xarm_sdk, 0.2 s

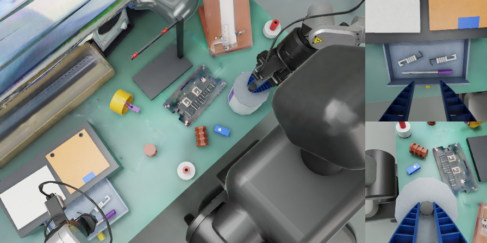R 210 -169 153, 8 56 -82, 99 -12 1, 23. L 250 503 148, 17 -1 -99, -11 -99 -1, 45. Camera 124 212 1202, 14 -13 -98, -67 -74 0
right.set_servo_cartesian([209.7, -169.4, 152.8, 179.5, -34.5, 83.2])
right.set_gripper_position(194)
left.set_servo_cartesian([249.8, 503.0, 147.5, -179.6, -9.7, -6.1])
left.set_gripper_position(371)

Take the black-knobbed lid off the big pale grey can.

right.set_servo_cartesian([209.8, -169.5, 159.8, 179.4, -34.5, 83.2])
right.set_gripper_position(0)
left.set_servo_cartesian([250.2, 504.0, 144.7, -180.2, -9.3, -8.4])
left.set_gripper_position(373)
